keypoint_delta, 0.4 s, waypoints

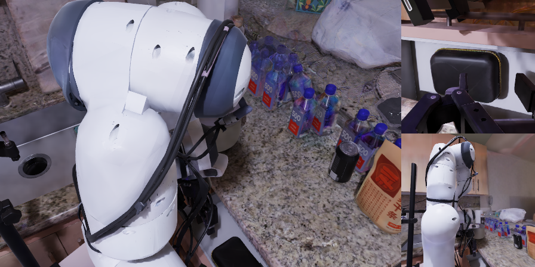R 12 875 513, 19 93 -33, -47 38 80, 53. Camera 921, 0 72 69, 100 0 0

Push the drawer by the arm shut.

R481523498462509505484490467
